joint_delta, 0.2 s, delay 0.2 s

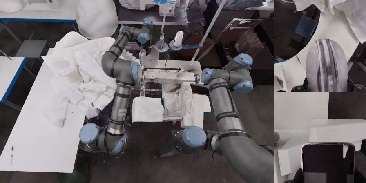R joints -98 -70 -124 -78 100 -279, 311 -440 344, -1 17 -99, -100 0 1, 81. L joints -104 -145 -44 -80 90 -132, 775 -33 212, 0 0 -100, 89 45 0, 58. Camera -162 24 1166, 48 1 -88, 3 -100 0

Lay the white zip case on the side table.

R500500500500500500460 L524524464506498524460
